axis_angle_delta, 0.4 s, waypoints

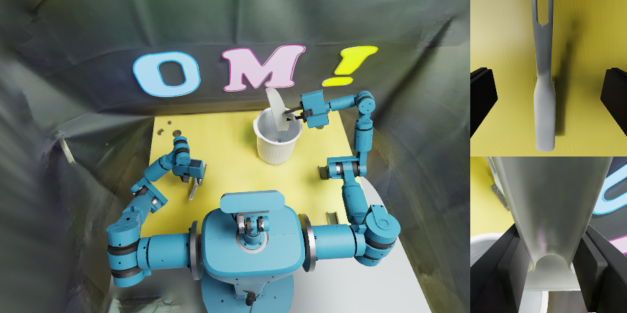R 548 -209 432, 11 91 -40, 58 27 77, 25. L 404 252 153, -8 1 -100, 22 98 0, 70. Camera -198 39 1359, 51 -1 -86, -5 -100 -2

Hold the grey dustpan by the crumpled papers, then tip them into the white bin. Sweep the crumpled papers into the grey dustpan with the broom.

right position: -10.4 2.5 1.7; rotation: -0.27 -0.96 0.11 27.1; gripper: 0.0
left rotation: -0.58 0.70 -0.43 0.1; gripper: 7.1
